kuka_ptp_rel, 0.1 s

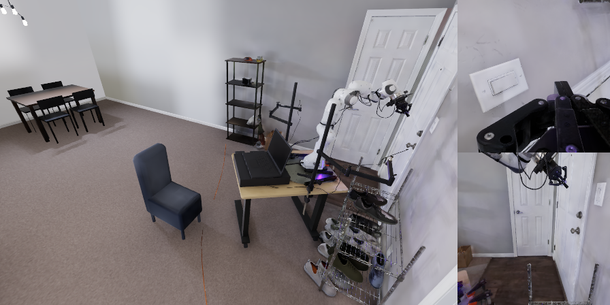R joints -10 1 17 -98 -43 119 -9, 677 -49 539, 44 -55 -71, -35 62 -70, 0. Camera -1028 -1585 1211, 9 85 -52, 99 -11 0

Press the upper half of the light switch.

PTP_REL {A1 -0.23, A2 2.27, A3 -0.47, A4 2.67, A5 -0.60, A6 0.25, A7 -0.96}
